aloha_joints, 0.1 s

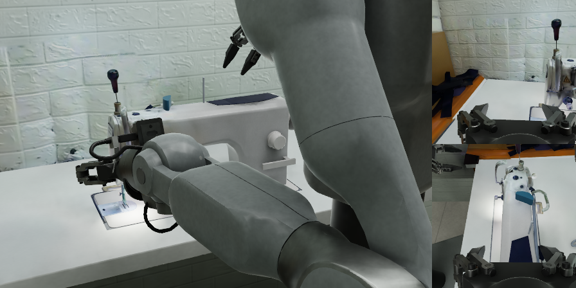R joints 81 32 -126 104 76 -21 -43, 469 -179 299, 16 54 -82, 95 -31 -2, 89. L joints 97 -73 -34 -129 -11 19 2, 417 209 192, 95 -16 -28, -17 -99 -1, 89. Camera -355 661 561, 68 -64 -35, -69 -72 0
[1.700, -1.277, -0.588, -2.248, -0.190, 0.326, 0.033, 1.00, 1.410, 0.561, -2.200, 1.819, 1.318, -0.369, -0.751, 1.00]

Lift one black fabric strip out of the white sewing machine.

[1.700, -1.277, -0.588, -2.248, -0.190, 0.326, 0.033, 1.00, 1.394, 0.740, -2.249, 1.796, 1.413, -0.373, -0.698, 1.00]
